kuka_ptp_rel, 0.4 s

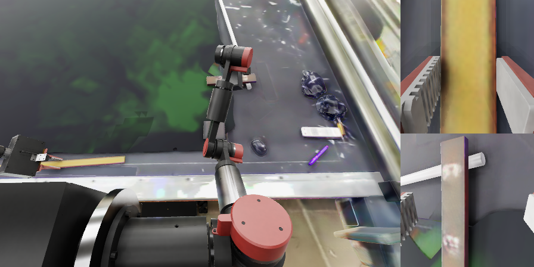R joints 146 -91 -74 -69 -31 88 73, 605 -488 152, 45 -41 -79, -88 -3 -48, 69. L joints -91 -32 139 -133 -47 62 29, 264 307 15, 3 -43 -90, -100 -6 0, 33. Camera 36 -297 759, 43 -1 -90, -2 -100 0

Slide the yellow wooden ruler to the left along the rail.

R: GRIP(70.0)
L: PTP_REL {A1 2.49, A2 5.46, A3 -2.82, A4 0.25, A5 -4.20, A6 -4.42, A7 3.31}
L: GRIP(27.3)
